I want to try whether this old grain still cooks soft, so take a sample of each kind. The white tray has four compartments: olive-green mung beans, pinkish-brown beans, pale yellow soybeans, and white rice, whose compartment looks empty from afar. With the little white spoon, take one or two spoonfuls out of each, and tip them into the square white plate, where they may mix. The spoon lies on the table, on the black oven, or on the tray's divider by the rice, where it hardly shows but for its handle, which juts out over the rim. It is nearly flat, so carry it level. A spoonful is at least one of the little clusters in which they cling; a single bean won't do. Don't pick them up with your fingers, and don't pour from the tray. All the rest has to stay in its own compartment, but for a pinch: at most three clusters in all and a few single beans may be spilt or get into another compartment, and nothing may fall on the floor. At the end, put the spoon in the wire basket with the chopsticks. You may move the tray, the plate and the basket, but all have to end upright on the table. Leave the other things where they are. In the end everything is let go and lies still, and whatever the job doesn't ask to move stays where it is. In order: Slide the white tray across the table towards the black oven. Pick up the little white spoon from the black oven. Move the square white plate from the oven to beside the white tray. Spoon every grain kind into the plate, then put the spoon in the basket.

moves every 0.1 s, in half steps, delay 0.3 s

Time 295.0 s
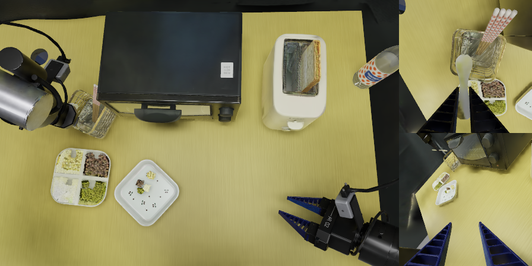C580 R544669239417542538556553564047e605625150 L408668291482597515594521473018e401594222

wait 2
L498512504502498500490
L497522510504496498490
L497538512504496496490
L495548516504494494490
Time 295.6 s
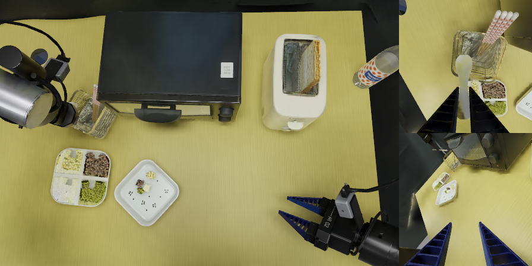C580 R544669239417542538556553564047e605625150 L407668292482597516594522473018e402595222

L497552510
L500552506
L504552506
L504550504
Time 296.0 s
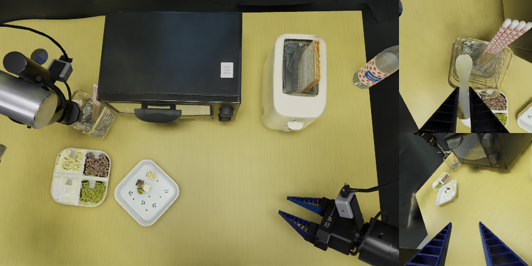C580 R544669239417542538556553564047e605625150 L407676295484597519595520476018e404598222

L502544504
L500542504
L500534504
L500528502
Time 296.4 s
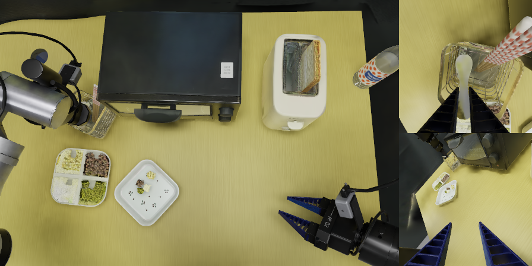C580 R544669239417542538556553564047e605625150 L408687296485597519595520477018e408603224

L500520502
L500514500
L500506500500500500514
L500502500500500500511
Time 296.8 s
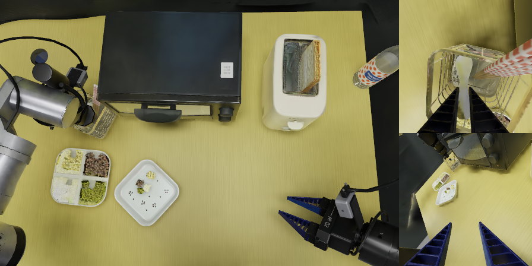C580 R544669239417542538556553564047e605625150 L408693297485597519595519477018e411606225

L500500500500500500508
hold
hold
hold
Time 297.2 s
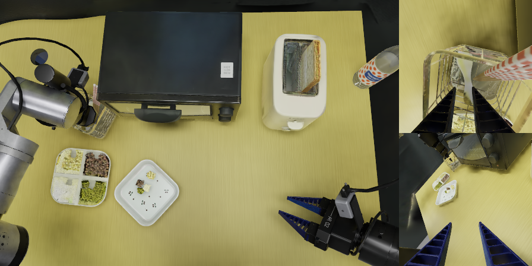C580 R544669239417542538556553564047e605625150 L408694297485597519595520477028e412606225

L498492498
L498482498
L496466496
L498454494
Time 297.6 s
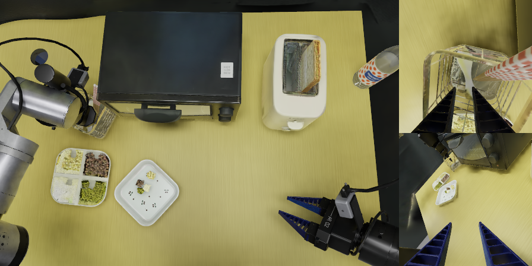C580 R544669239417542538556553564047e605625150 L408693297485597519595520477028e411606225

L495438490
L493430485
L488420475
L486416465
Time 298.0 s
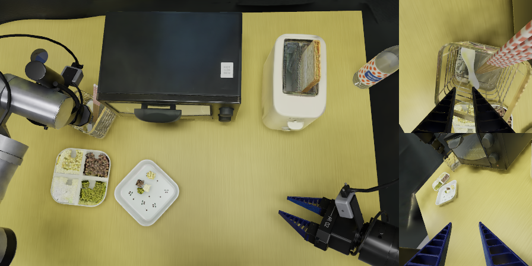C580 R544669239417542538556553564047e605625150 L407684295485597518595519477028e406602223

L486434471
L492454477
L497478486e489498487
L498492496e498508496
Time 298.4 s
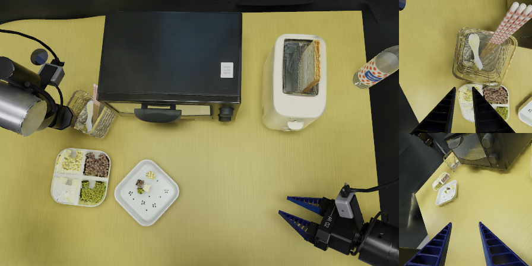C580 R544669239417542538556553564047e605625150 L404670290485597519595520477028e399596219

hold
hold
hold
hold
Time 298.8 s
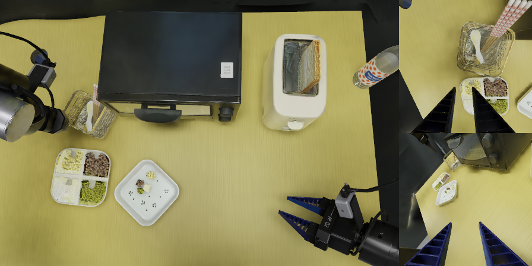C580 R544669239417542538556553564047e605625150 L403666288485597519595520477028e396594216

hold
hold
hold
hold
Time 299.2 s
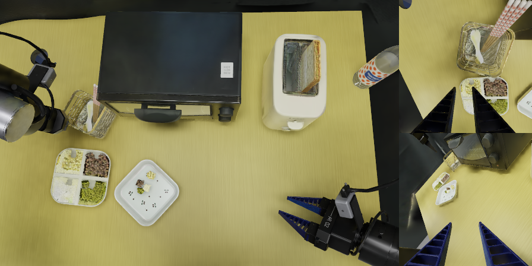C580 R544669239417542538556553564047e605625150 L403666288485597519595520477028e396594216

hold
hold
hold
hold
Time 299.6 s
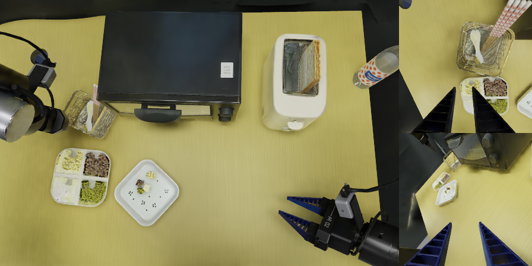C580 R544669239417542538556553564047e605625150 L404666288485597519595520477028e396594216

hold
hold
hold
hold
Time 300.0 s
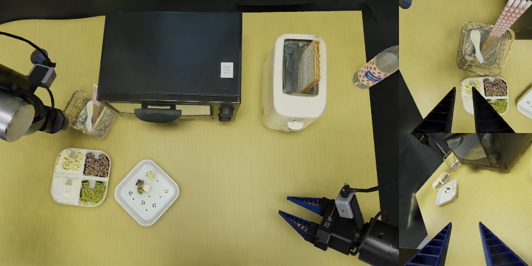C580 R544669239417542538556553564047e605625150 L404666288485597519595520477028e396594216

done
